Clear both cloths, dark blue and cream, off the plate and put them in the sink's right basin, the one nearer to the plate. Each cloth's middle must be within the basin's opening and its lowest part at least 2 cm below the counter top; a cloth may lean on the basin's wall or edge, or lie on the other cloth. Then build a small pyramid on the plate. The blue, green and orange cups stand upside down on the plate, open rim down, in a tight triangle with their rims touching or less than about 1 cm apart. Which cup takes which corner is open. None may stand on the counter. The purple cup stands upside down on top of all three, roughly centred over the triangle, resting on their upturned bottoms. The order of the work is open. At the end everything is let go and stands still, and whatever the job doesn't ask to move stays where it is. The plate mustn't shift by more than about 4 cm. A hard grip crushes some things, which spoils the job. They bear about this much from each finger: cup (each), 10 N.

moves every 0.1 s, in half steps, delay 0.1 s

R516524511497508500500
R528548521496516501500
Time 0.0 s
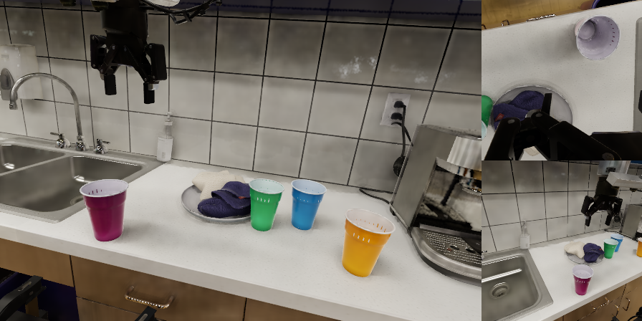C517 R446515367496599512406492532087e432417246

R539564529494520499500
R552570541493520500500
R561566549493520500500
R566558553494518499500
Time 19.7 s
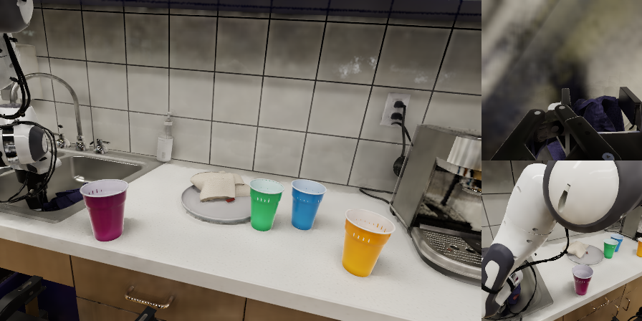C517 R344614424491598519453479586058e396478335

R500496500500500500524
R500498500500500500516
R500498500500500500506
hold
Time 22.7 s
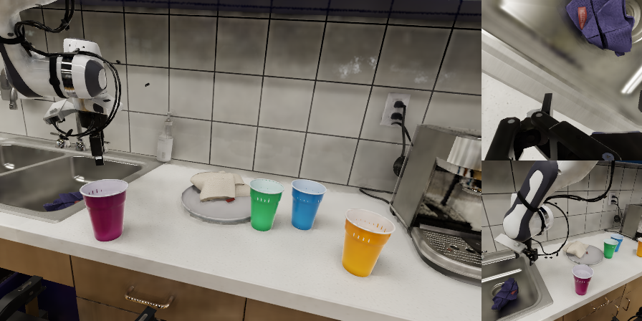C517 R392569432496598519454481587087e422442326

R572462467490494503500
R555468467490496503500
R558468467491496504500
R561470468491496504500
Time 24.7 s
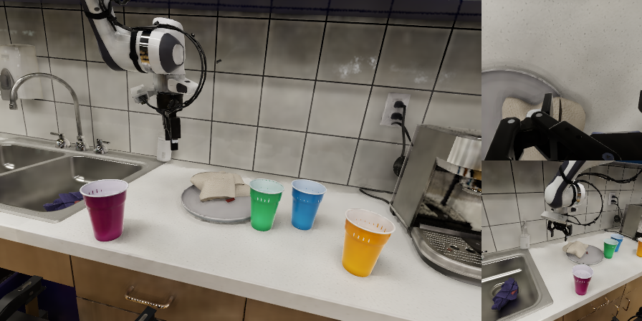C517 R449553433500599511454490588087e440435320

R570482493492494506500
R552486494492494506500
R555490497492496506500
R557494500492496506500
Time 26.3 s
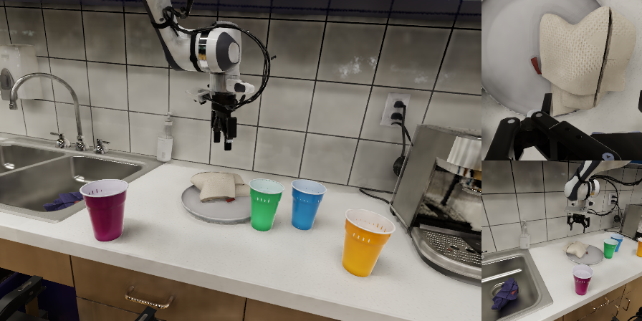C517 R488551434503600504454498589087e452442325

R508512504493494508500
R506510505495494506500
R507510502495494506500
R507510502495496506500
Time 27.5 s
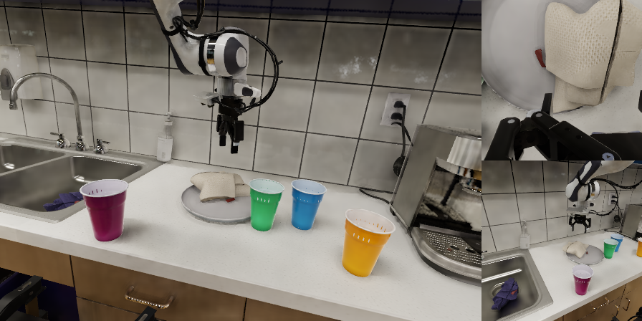C517 R493553434501600501453500588087e454446327

hold
hold
hold
hold
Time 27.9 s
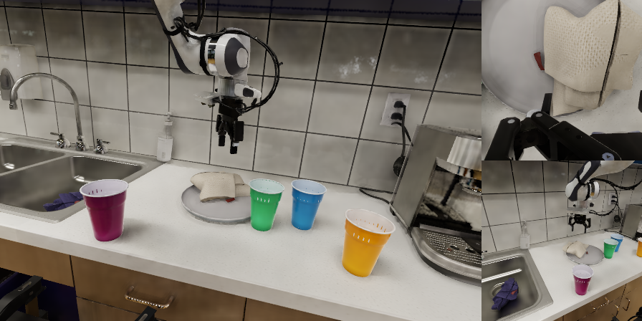C517 R492553434500600500452500588087e454446328

hold
R498528504
R495558506500498500500
R494564509
R496580515503496498500
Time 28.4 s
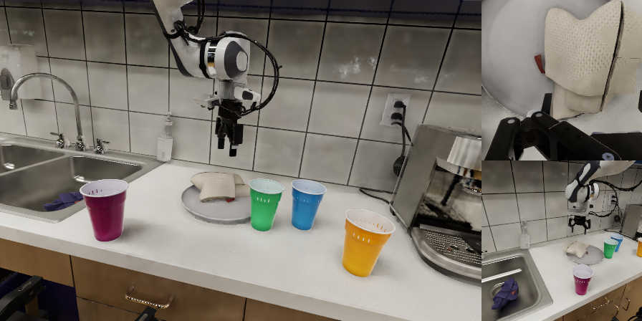C517 R491556434499600499452500588087e454447329

R497582520505496496500
R499564518505496496500
R500558517
R502548516
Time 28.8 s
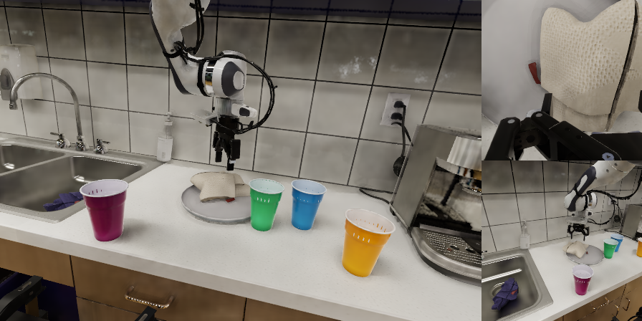C517 R490569434499600498450502587087e455453333

R503542515
R505530514
R504526512
R504524512
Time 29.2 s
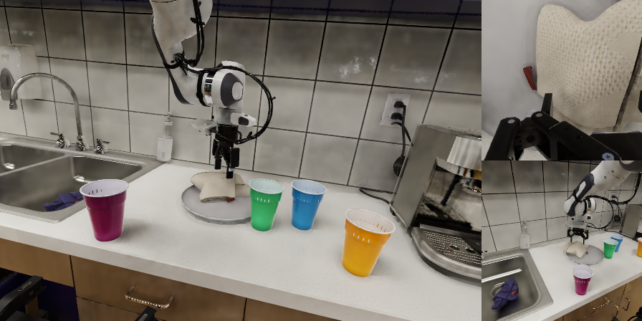C517 R490575434499600498450502586087e455456334

R504522512
R502522513
R504524512
R503526510
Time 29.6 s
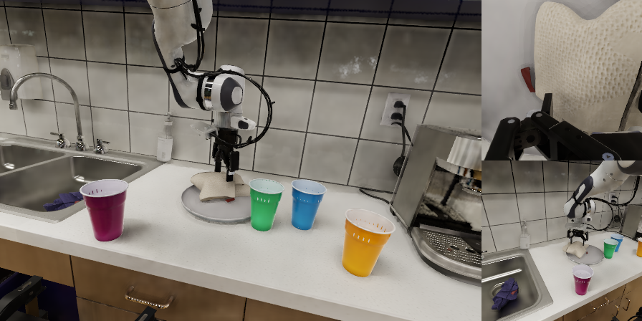C517 R490577435500600498450502586087e456458335

R502528509
R500524507
R502522506
R501518504
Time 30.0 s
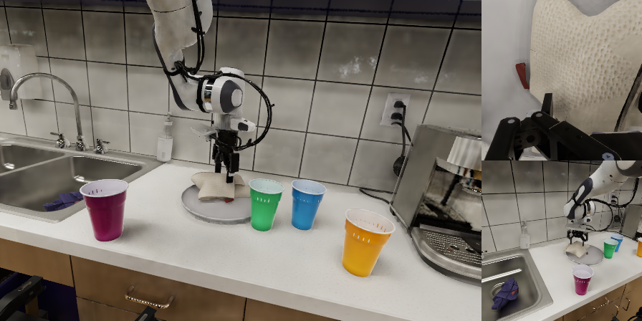C517 R491579435500600498450501586087e456459336

R501516504
R501514504
R502510506
R501508504
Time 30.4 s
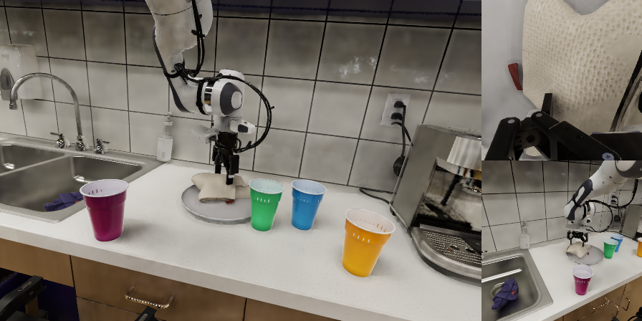C517 R491580436500600499450501586087e456459336

R500504503
hold
hold
hold
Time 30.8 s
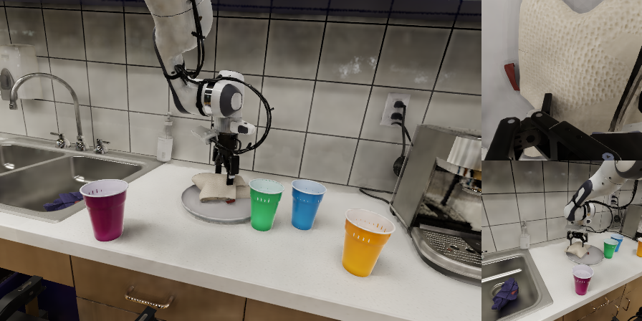C517 R491580436500600500450500586087e456460336

R498502497
R498502497
R498502497
R498502497
R498502497
R498502497
R498502497498500501460
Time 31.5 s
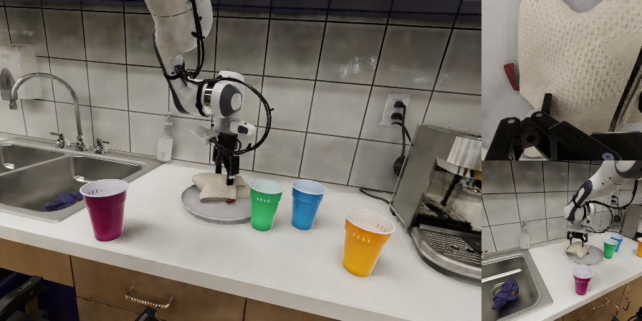C517 R491581436501600500450500586087e456460336

R498500497498500501460
R496502495498500501460
R498510491498500501460
R496518488497500502460
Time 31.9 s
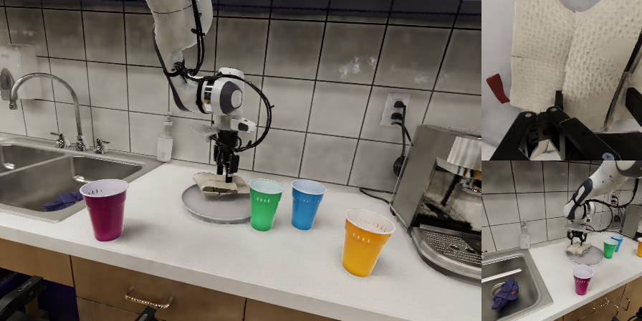C517 R491578438501600502450499586061e456459336

R494528485497500502460
R492530486494500502460
R492530486494500502460
R492528486494500502460
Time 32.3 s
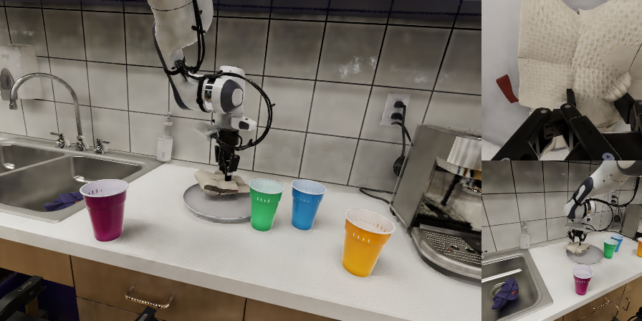C517 R492577438501600502450499586045e456458335

R492528486494500502460
R492528486
R492528486
R492528486
R492528486
R492528486
R492528486
R492528486
R492528486
R492524486
R492520486
R492510486
R492500486
R492474486
R492450486
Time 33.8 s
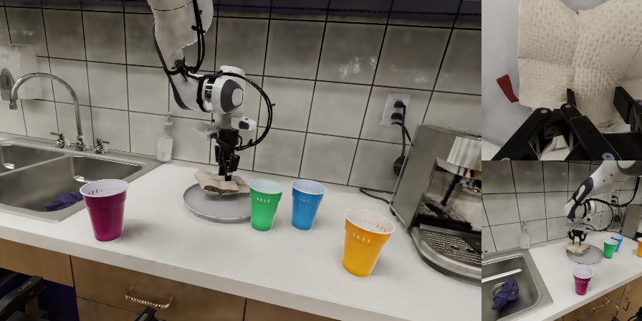C517 R492577438501600502450498586044e456458335

R492412486
R494378485
R494360485
R497354485
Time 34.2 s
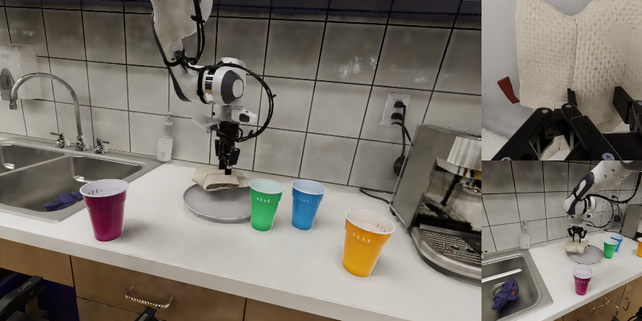C517 R491572438500600502450499586043e455456334

R497370485
R498390484
R498424484
R499452486
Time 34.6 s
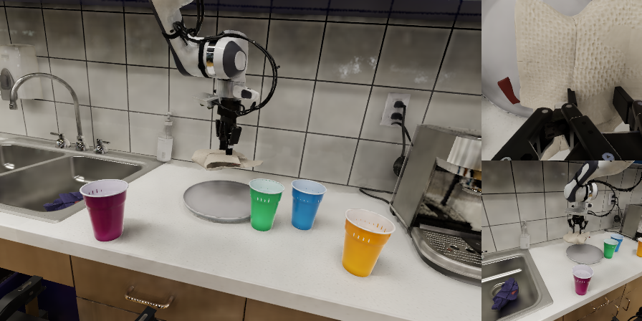C517 R491553438500600502450498586043e454448329

R501470487
R501476487
R502476489
R502476489
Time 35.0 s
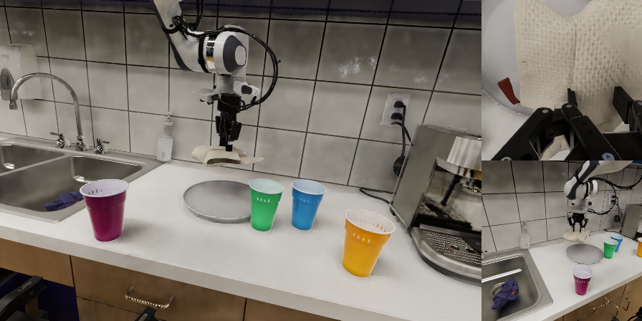C517 R490551437499600502450498586043e454447328

R504476492
R506478495
R506484498
R504494499
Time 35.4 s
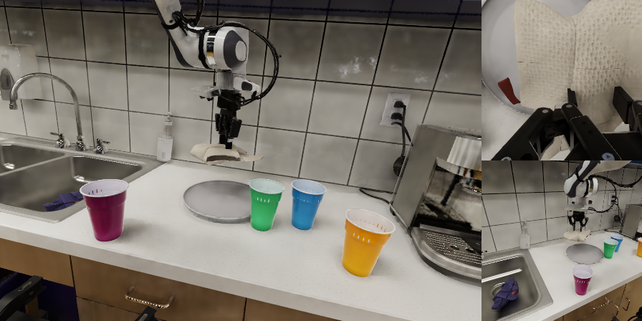C517 R490549436499600500449500586043e454446328

hold
R501506502
R501506502
R501506502
R501506502
R501506502
R501506502
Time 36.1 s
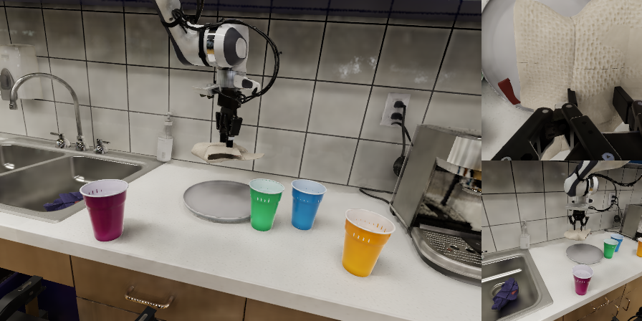C517 R491548436500600500450500586042e453446328

R501504502
R500502503
R501500504
R501500504
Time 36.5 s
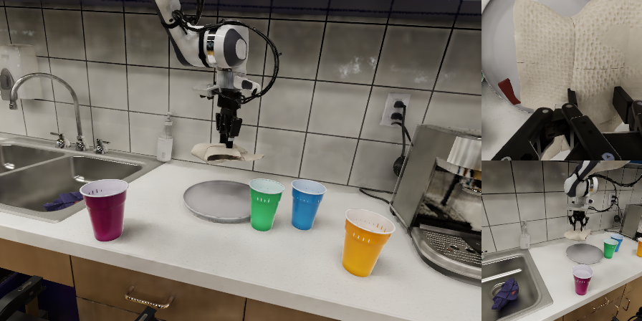C517 R491548436500600499450501586042e453446328

R470498507503510500490
R441498511506518501490
R415496513507526502490
R427496509507520502490
R423494500507522502490
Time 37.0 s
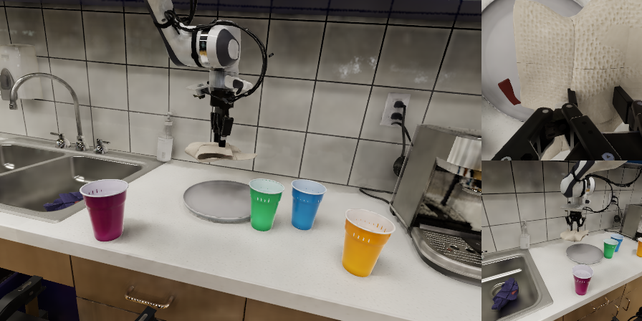C517 R483549438500600500457500590042e451446328

R420488492508524504490
R412486488508528504490
R427484485506522505490
R421484481506522505490
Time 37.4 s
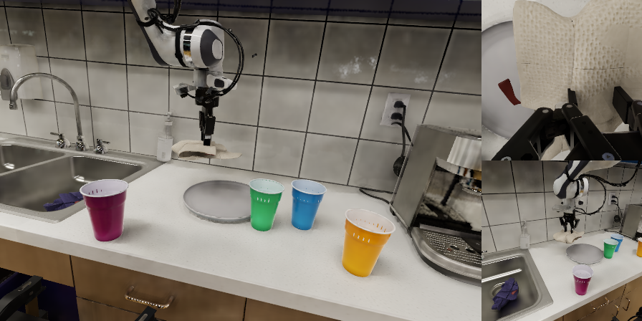C517 R472549440501600502468499595042e446444328

R419484481508522507490
R409486480508526507490
R425486479508520507490
R421486477506520508490
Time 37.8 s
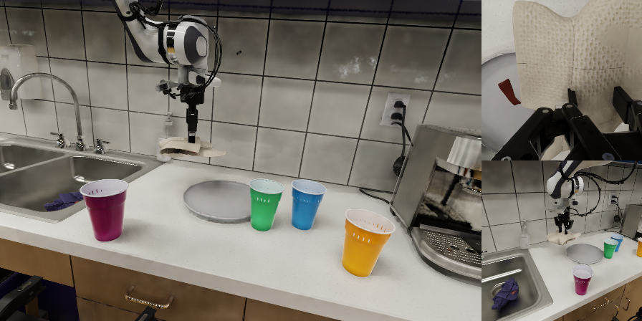C517 R462548440501600503477497597042e442442327

R418486476506522508490
R408486476507524510490
R426488477506520508490
R422490475506520508490
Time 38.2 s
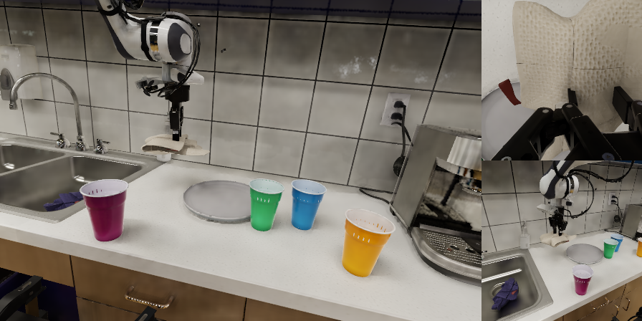C517 R450547440500600505486495599042e438440325

R419490475506522508490
R410490472507524510490
R427490475506520508490
R424490471506520508490
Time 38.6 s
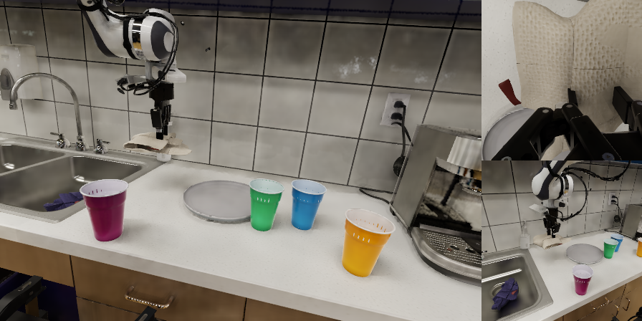C517 R436547439499600506497494600042e434438323

R421492471506522508490
R411494471507524510490
R428494473506520508490
R427496472506520508490
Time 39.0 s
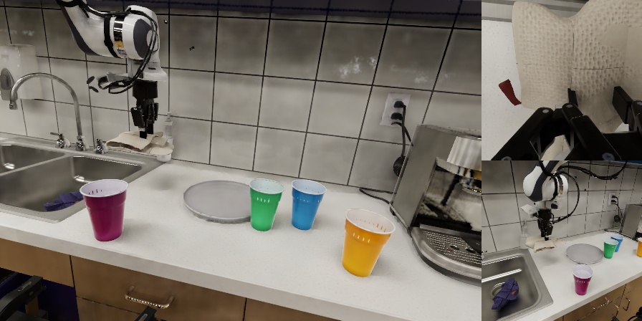C517 R424547438499600508507492599042e430437322

R424498471504522509490
R415498469504524509490
R431498471504520509490
R429500471504520509490
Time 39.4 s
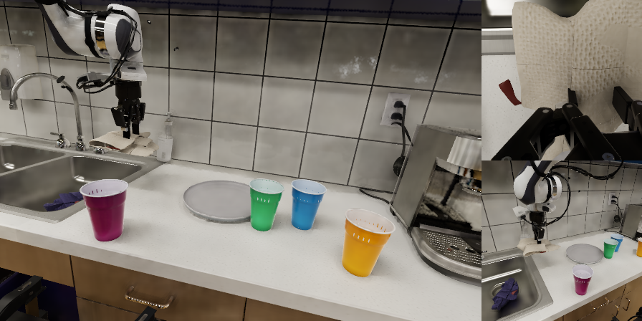C517 R414548436498600509516491598042e427436321

R426504470506522511490
R416506470506526511490
R433504473504520509490
R431510471504522509490
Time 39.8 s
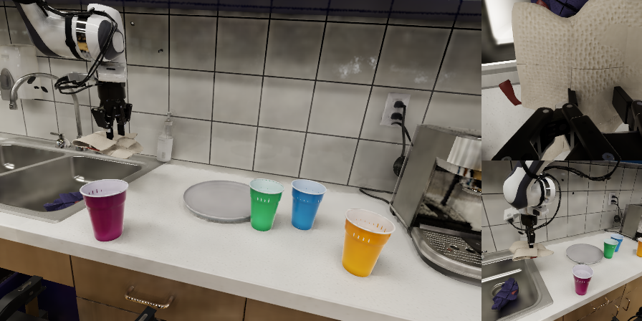C517 R401549434497599511527490596042e422436320

R431516474504524509490
R421522474506528511490
R436520477504522509490
R435530479504522509490
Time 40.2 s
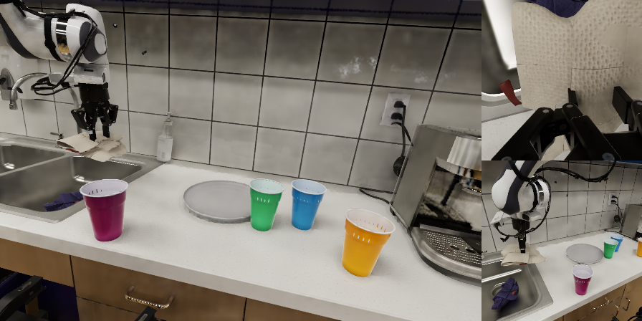C517 R390551431496599513537489592042e418436319

R436538480504524509490
R429546481504528512490
R444538484503522510490
R445546486503524510490
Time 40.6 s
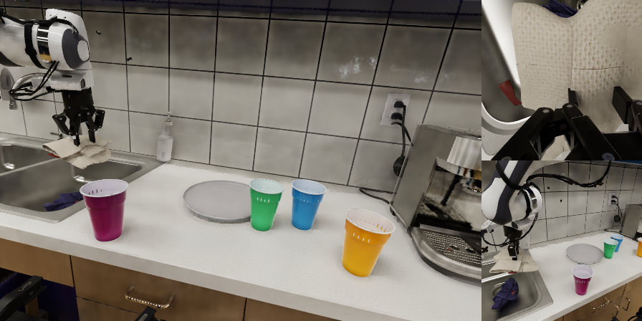C517 R381555429496599515546489588042e414438319

R446552488506526511490
R439562488506530511490
R452550488504524509490
R457560489503518510490
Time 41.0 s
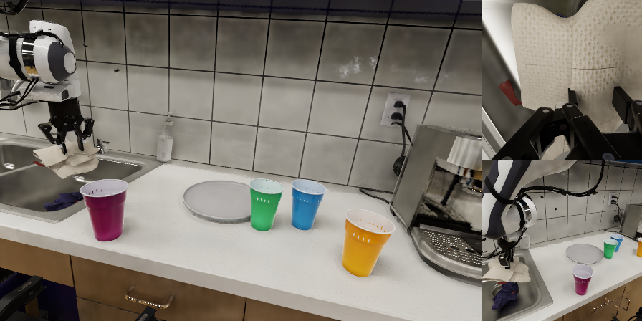C517 R372562428495598517556489582042e410441320

R462566493503516510490
R462576496504516509490
R469560498503514508490
R470568500502510506490
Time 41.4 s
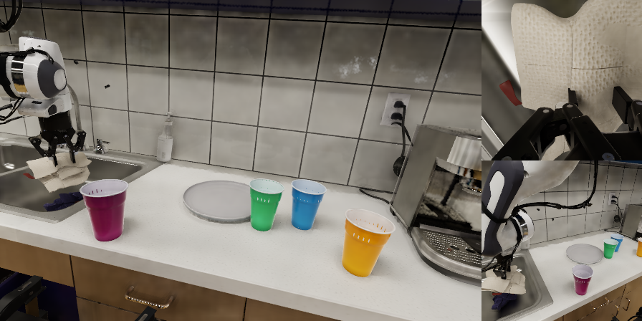C517 R365574425494598518563490577041e405446323

R475566503502506506490
R479566508504504505490
R482564509504504505490e470546517
R484546509502504506490e473536510
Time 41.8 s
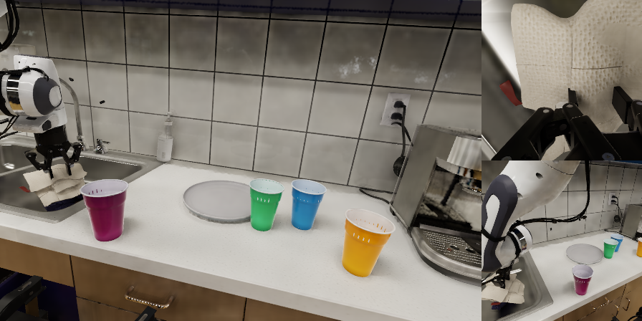C517 R362584424494598517564490576041e401452325

R487538509504504505490
R491528512504500505490
R494526512504500505490
R497524512504500505490
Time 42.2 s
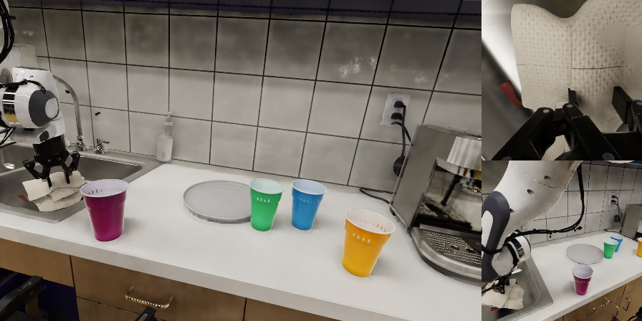C517 R360590423494598517566491575041e398456327

R498522511504500505490
R498520511504500505490
R497520510504500505490
R497518510504500505490
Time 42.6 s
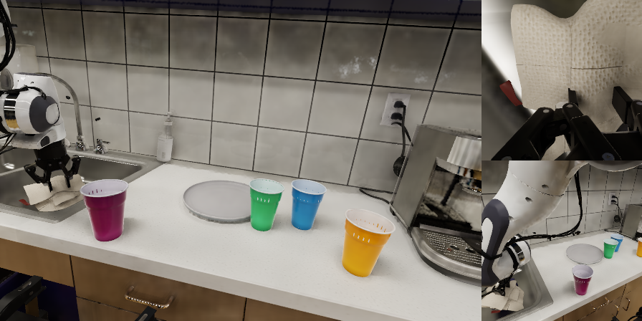C517 R360594424494598518566491575041e397459328

R498514507504498505490
R498510507502498506490
R498508504
R498508504
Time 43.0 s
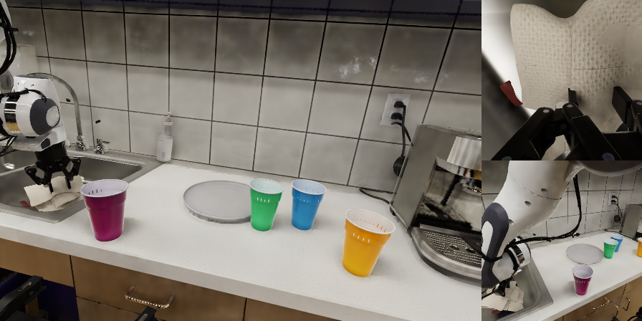C517 R360595424494598518566490575041e397460328

R498508504
R500508503
R500506503
R498504501e497504500
